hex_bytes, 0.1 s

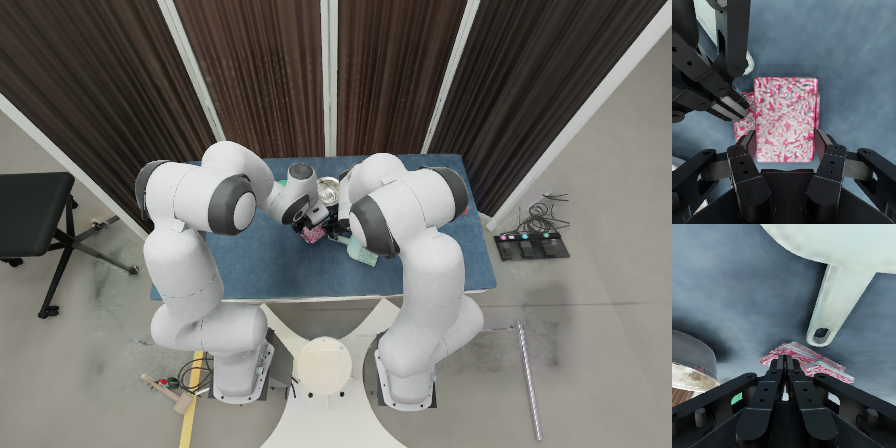R -34 1101 594, -62 73 27, -25 14 -96, 1. L -99 1100 593, 0 100 0, -77 0 -64, 58. Camera 1133, 0 88 48, 100 0 0

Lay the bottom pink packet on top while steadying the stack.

800800800800800800FFA8047F8803800800800888
